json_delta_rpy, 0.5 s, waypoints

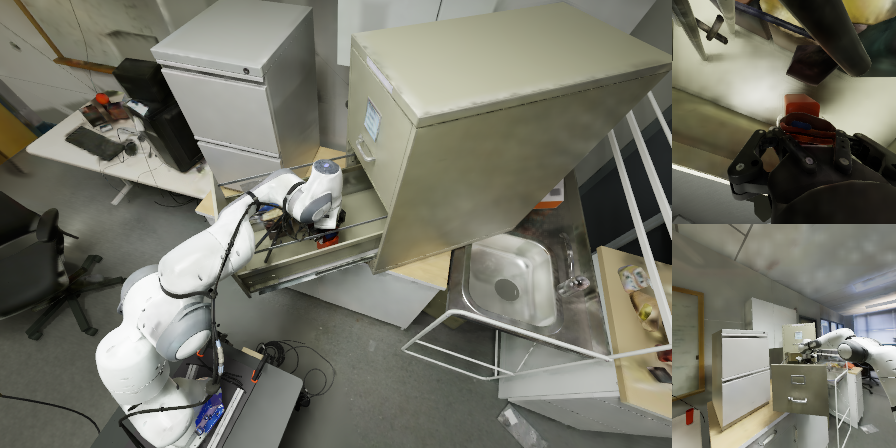R 636 -212 349, -1 0 -100, 89 -45 -1, 69. Camera 158 -443 1224, 51 21 -83, 38 -92 0

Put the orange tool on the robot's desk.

{"arm": {"position": {"x": 46.7, "y": -26.1, "z": 153.5}, "rotation": {"roll": -11.8, "pitch": -16.1, "yaw": -3.0}, "grip": 0.33}}
